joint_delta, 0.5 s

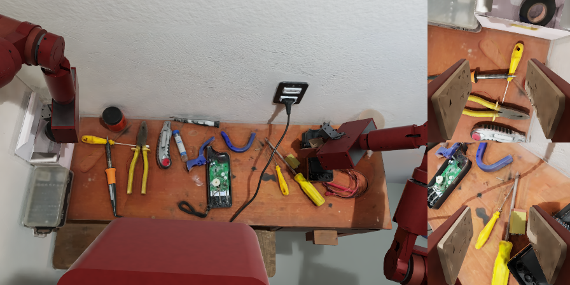R joints 162 -78 -82 -77 46 114 -35, 460 -251 141, 14 60 -79, 72 -61 -33, 39. L joints 128 -98 -84 -64 8 -56 69, 462 330 203, -7 27 -96, 98 19 -2, 37. Camera 184 -22 912, 34 2 -94, 5 -100 0

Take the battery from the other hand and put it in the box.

R520485455609404470497501 L494502501480502517499499
